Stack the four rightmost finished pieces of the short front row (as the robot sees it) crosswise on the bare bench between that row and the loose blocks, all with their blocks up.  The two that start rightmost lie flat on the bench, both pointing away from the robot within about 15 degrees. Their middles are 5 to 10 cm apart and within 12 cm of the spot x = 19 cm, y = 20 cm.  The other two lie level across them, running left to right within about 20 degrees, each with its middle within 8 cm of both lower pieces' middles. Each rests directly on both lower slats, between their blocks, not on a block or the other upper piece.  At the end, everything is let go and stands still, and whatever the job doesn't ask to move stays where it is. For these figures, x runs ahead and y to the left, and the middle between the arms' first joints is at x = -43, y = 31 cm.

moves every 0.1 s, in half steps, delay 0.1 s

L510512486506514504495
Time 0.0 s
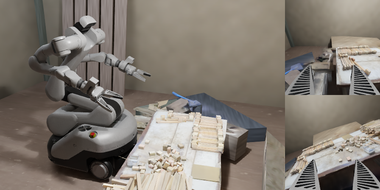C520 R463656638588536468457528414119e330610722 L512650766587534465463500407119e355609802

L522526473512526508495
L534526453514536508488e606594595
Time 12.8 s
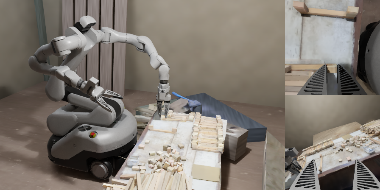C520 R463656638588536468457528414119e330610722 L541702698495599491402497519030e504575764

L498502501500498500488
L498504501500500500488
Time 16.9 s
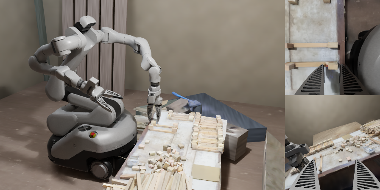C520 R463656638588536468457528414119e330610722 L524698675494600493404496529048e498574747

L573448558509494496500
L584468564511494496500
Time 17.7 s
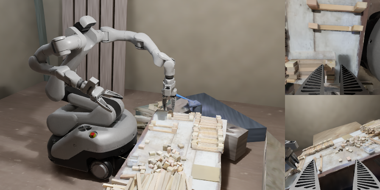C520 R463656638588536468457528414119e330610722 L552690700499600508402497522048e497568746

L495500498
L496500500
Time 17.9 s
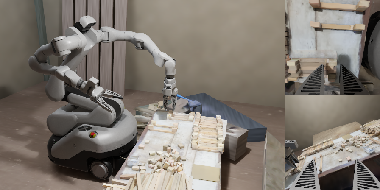C520 R463656638588536468457528414119e330610722 L553690700499600508402497522048e497568746

L496500500
L496500500
L497500497
hold
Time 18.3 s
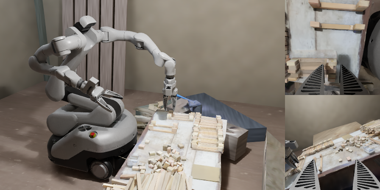C520 R463656638588536468457528414119e330610722 L552690700499600508402497522048e497568746

hold
hold
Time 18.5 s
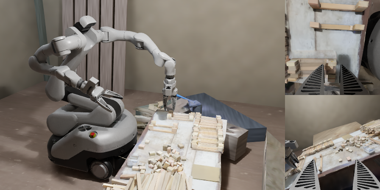C520 R463656638588536468457528414119e330610722 L552690700499600508402497522048e497569746

hold
L499522498
L497546497
L497554499
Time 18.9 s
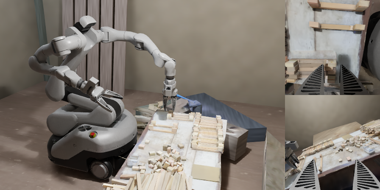C520 R463656638588536468457528414119e330610722 L552693700498600508402496522048e497570745

L499550498
L502536499
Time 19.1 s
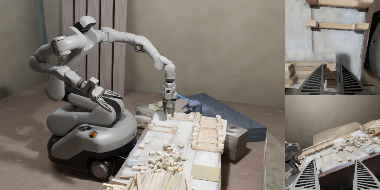C520 R463656638588536468457528414119e330610722 L552699700498600508402496522048e496574743

L502526499
L502514499
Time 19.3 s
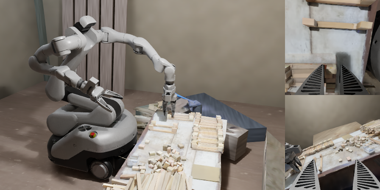C520 R463656638588536468457528414119e330610722 L551701699498600508402496522048e495576742

L502508499
L504504500502502499469
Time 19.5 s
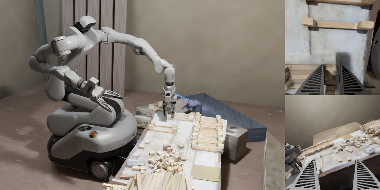C520 R463656638588536468457528414119e330610722 L551702699498600508402496522048e495577742

L504502500502502499469e494498489
L502502499500500500485
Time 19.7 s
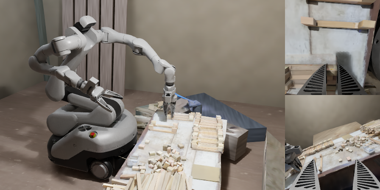C520 R463656638588536468457528414119e330610722 L552702699498600509403496522032e494577741

L499500498498500501486
L499500498500500500486
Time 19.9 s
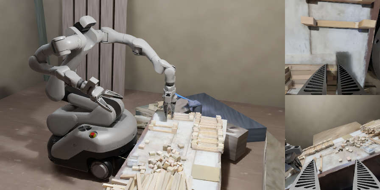C520 R463656638588536468457528414119e330610722 L552703700498600509403496522032e494577740

L500500500500500500486
L497480497
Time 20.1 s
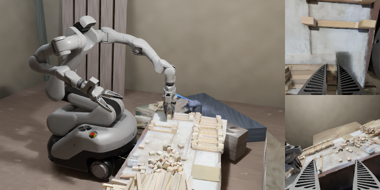C520 R463656638588536468457528414119e330610722 L552702699498600509403496522032e494577740

L497458497
L500426494
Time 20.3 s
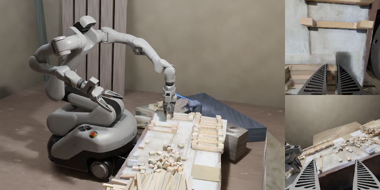C520 R463656638588536468457528414119e330610722 L551700699498600509403496523032e495574742

L499408492
L502436493
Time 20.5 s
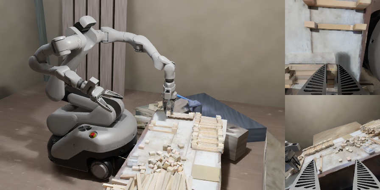C520 R463656638588536468457528414119e330610722 L550694699497600509403495523032e496571743

L506472498
L502494499
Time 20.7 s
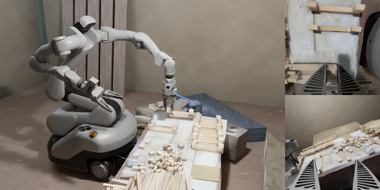C520 R463656638588536468457528414119e330610722 L551689698498600509403496523032e496567744

hold
L499496498
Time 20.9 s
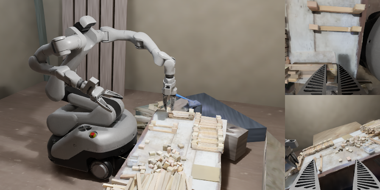C520 R463656638588536468457528414119e330610722 L551689699498600509403496523032e496567745

hold
hold
hold
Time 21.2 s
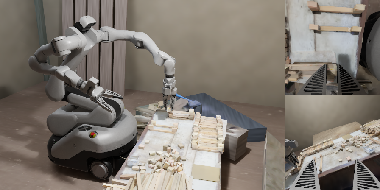C520 R463656638588536468457528414119e330610722 L551688699498600509403496522032e496567745

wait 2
L497500493499518498490
L497500486501536497490
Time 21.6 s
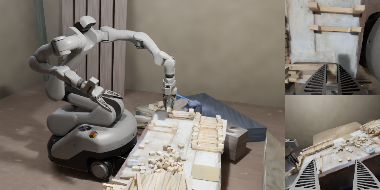C520 R463656638588536468457528414119e330610722 L550688697498600508404496526032e497566745

L504498482502554495490
L502496476501562497490
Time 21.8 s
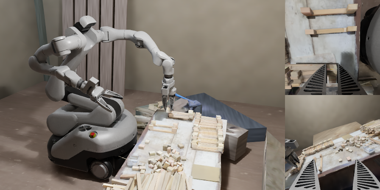C520 R463656638588536468457528414119e330610722 L550688695501600509410497543032e497565746

L498498471501572497490
L497498469503578497490
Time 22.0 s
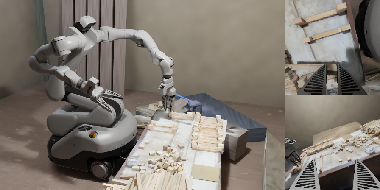C520 R463656638588536468457528414119e330610722 L549688692503600509419497559032e497563747

L494498466503582497490
L495498465500584496490
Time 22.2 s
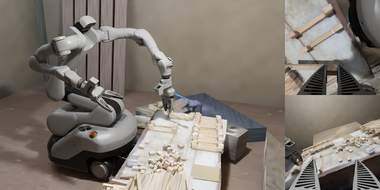C520 R463656638588536468457528414119e330610722 L547688688508599509444497583032e498561748

L495500465500582496490
L494500468503580497490e494490489
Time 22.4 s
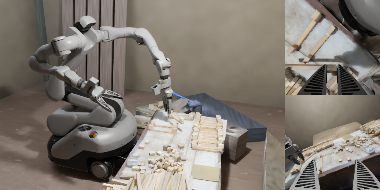C520 R463656638588536468457528414119e330610722 L545688684511599506471498596032e498560748

L494508468503574497490
L497516469501570497490
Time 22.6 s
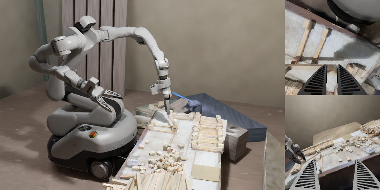C520 R463656638588536468457528414119e330610722 L544688681513599504491497600032e497560747

L495530476501558497490
L492542484502546499490
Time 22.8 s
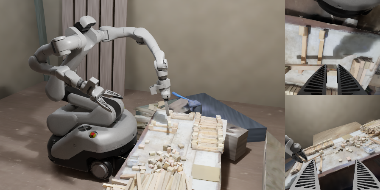C520 R463656638588536468457528414119e330610722 L544690678515599501514497599032e496561745

L493546492502526499490
L496546500501508502490
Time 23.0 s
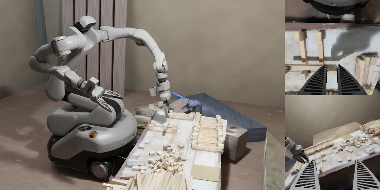C520 R463656638588536468457528414119e330610722 L543694677516599499529496596032e495564742

L497536503
L500528504
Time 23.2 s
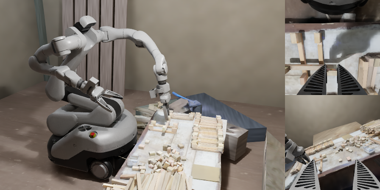C520 R463656638588536468457528414119e330610722 L543697676515599499529497596032e494567741

L499516503502502499519
L500510504502502499519
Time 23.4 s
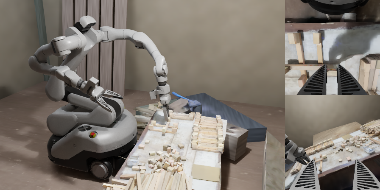C520 R463656638588536468457528414119e330610722 L542699676515599499529496596034e494568741

L500506504502502499515
L502506506
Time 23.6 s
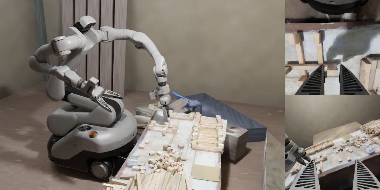C520 R463656638588536468457528414119e330610722 L542699676515599499529496596047e494568740

L502506506e505504507
L502506506e505504509
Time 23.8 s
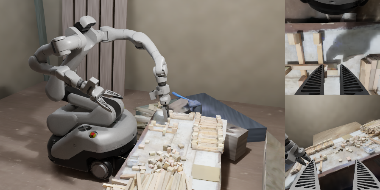C520 R463656638588536468457528414119e330610722 L542699676516599499530496595048e494568740

L498504505
hold
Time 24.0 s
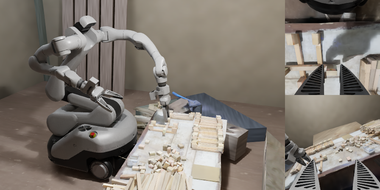C520 R463656638588536468457528414119e330610722 L542700677515599500530496595048e494569741

hold
hold
hold
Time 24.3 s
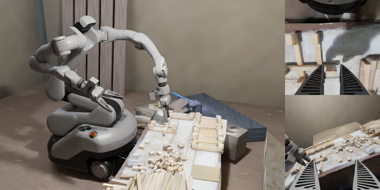C520 R463656638588536468457528414119e330610722 L542700677515599500530496595048e494569741

hold
hold
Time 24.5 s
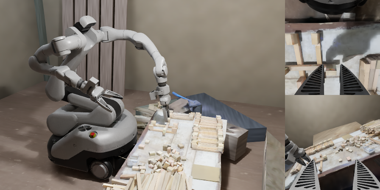C520 R463656638588536468457528414119e330610722 L543699677516599500530495595048e495569741

hold
L500478500
L500454500
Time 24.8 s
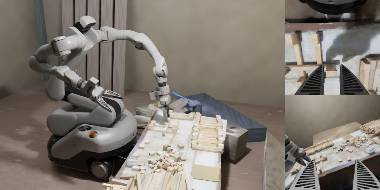C520 R463656638588536468457528414119e330610722 L542699677515599500530495595048e495568742

L507446506498482501500
L512456515496464501500
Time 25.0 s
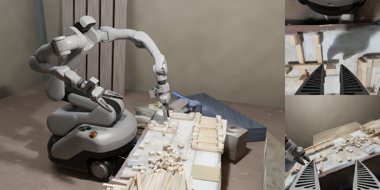C520 R463656638588536468457528414119e330610722 L542695678515599501528495596048e496566743

L516470526496446501500
L518478532497438503500
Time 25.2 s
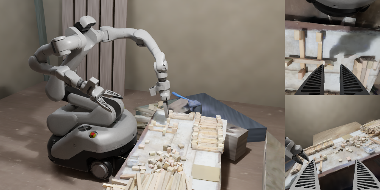C520 R463656638588536468457528414119e330610722 L544691680514599502508497600048e497563747

L518484536497428503500
L519488540497422503500
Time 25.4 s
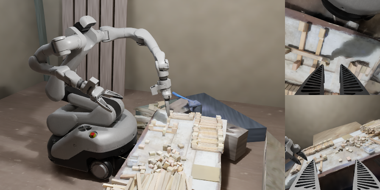C520 R463656638588536468457528414119e330610722 L546690682512599504490497599048e498562749

L516494543498420505500
L517500545496418506500
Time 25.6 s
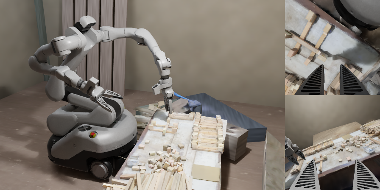C520 R463656638588536468457528414119e330610722 L548688686510599506463498593048e499562750

L515506546498418505500
L518508547498418505500
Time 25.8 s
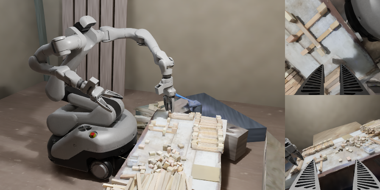C520 R463656638588536468457528414119e330610722 L551688691506600506438498579048e499563751

L514510542498426505500
L512510538497432503500
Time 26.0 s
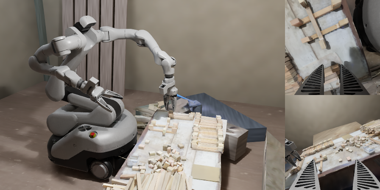C520 R463656638588536468457528414119e330610722 L553689697501600507415497553048e500565752

L511508530499442503500
L512508525499452503500
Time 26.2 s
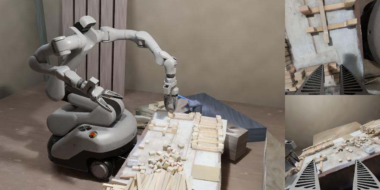C520 R463656638588536468457528414119e330610722 L554689700499600506408497539048e500566751

L505506513499474503500
L502504506500492500500
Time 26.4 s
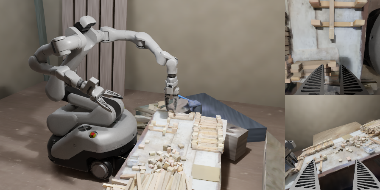C520 R463656638588536468457528414119e330610722 L556690703498600506403496526048e499567751

hold
hold
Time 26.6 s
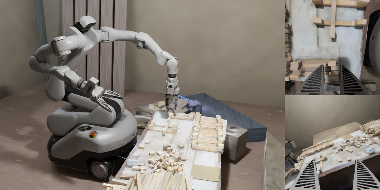C520 R463656638588536468457528414119e330610722 L556690703498600506403496524048e499568750

hold
hold
hold
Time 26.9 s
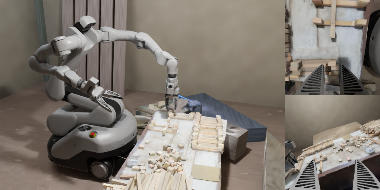C520 R463656638588536468457528414119e330610722 L556690703498600506403496524048e499568750

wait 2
L499524498
L501548497
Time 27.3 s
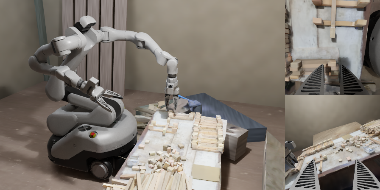C520 R463656638588536468457528414119e330610722 L556691703498600505403497523048e499568750

L500554500
L501550502
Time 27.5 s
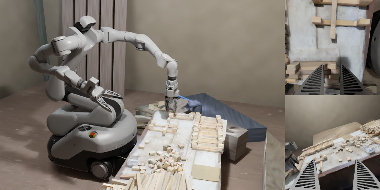C520 R463656638588536468457528414119e330610722 L556696703498600505403496523048e499571748

L501536502
L501526502
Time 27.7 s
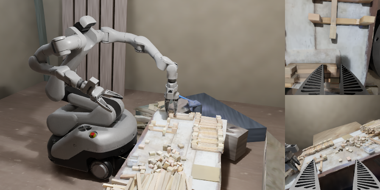C520 R463656638588536468457528414119e330610722 L555700703497600505403496523048e498574747

L503516501
L503510503
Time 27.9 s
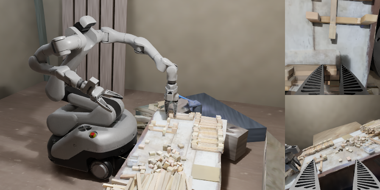C520 R463656638588536468457528414119e330610722 L555702702497600505403496523048e497576746

L505504502500500500469
L505500502500500500469
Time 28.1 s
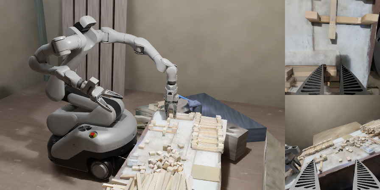C520 R463656638588536468457528414119e330610722 L555703702497600505403496523041e497577746

L503500501500500500485
L501500502500500500487
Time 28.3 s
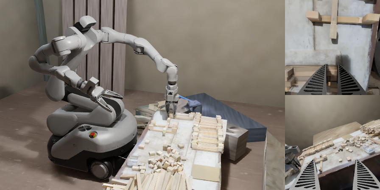C520 R463656638588536468457528414119e330610722 L556703702497600505403496523031e497577746

L501500502500500500487
L501500502500500500487
L497476499
L497452497
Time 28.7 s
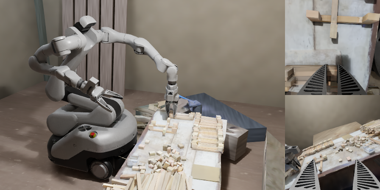C520 R463656638588536468457528414119e330610722 L555702703497600505403496523031e497575747

L498416494
L497398493
